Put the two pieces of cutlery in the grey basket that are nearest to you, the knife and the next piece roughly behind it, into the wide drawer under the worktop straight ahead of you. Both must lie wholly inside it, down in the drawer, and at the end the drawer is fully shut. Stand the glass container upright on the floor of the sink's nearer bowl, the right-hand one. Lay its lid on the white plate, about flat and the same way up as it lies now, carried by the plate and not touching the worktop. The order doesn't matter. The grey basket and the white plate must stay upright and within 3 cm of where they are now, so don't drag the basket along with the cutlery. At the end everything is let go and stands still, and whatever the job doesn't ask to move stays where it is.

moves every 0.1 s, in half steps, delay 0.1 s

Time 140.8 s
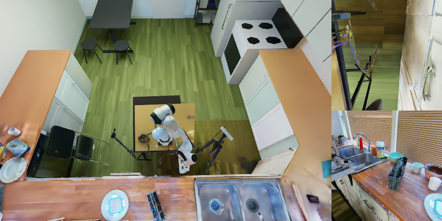C562 R531916318458591501502502400079e500791399

hold
hold
hold
hold
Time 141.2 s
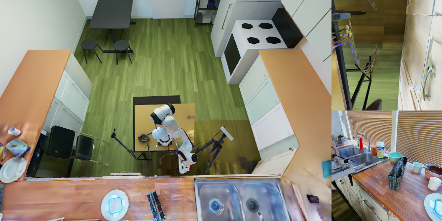C562 R531916318458591501502502400079e500791399

hold
hold
hold
hold
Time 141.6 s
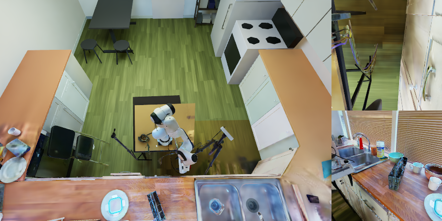C562 R531916318458591501502502400079e500791399

done
